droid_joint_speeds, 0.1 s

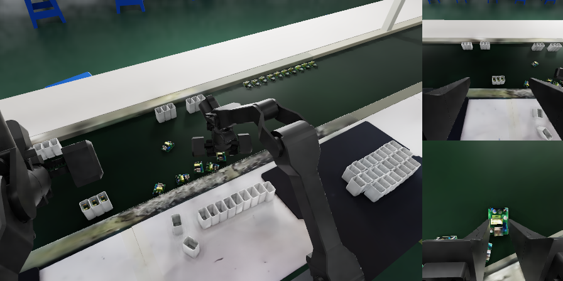R joints -2 136 95 -33 8 22, 500 -237 -1, 27 -15 -95, -42 -91 3, 23. L joints 0 70 74 -44 0 0, 356 199 332, 77 0 -64, 0 -100 -1, 86. Camera -14 82 689, 61 -33 -72, -48 -88 0

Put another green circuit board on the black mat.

[0.00, -0.16, 0.10, -0.28, 0.00, 0.00, 0.79, 0.00, 0.00, 0.00, 0.00, 0.00, 0.00, 0.00]
